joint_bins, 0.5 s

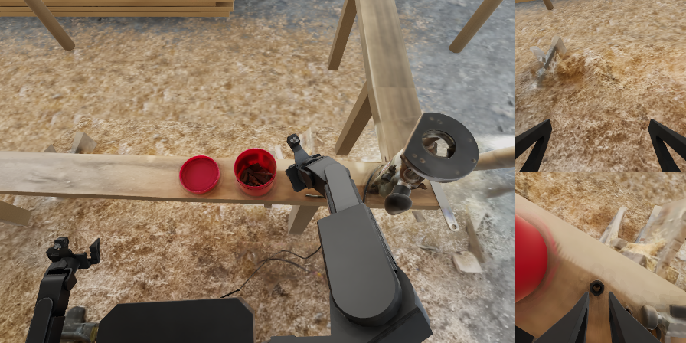R joints 64 124 -27 -69 -106 25 30, 630 -465 28, 41 19 -89, 43 -90 0, 20. L joints -10 -9 2 99 1 1 -34, 508 277 -201, 82 10 -56, 2 -99 -14, 99. Torso joints 200. Base. Camera 322 -354 732, 41 0 -91, -5 -100 -3

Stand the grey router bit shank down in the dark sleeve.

99 125 135 103 95 59 163 60 128 128 128 128 128 128 128 253 128 128 128 128
